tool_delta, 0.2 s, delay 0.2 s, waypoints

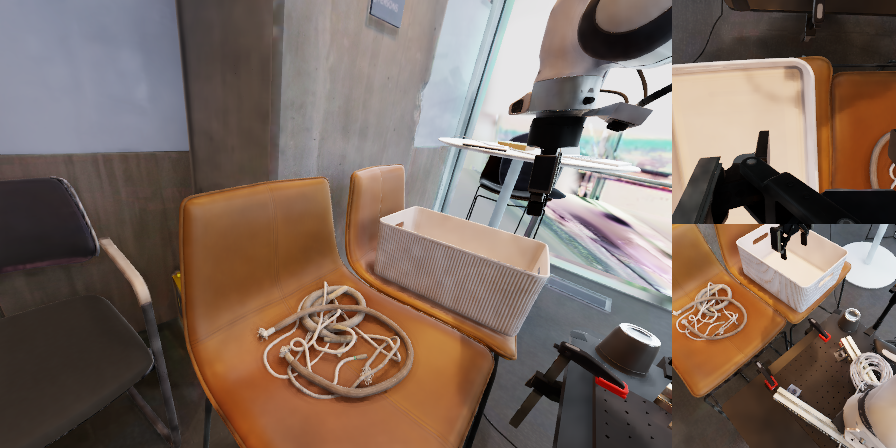R 395 143 470, 12 98 -13, -65 -2 -76, 85. Camera 407, 5 41 91, 99 -12 0

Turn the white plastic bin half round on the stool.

R487473505502500497500
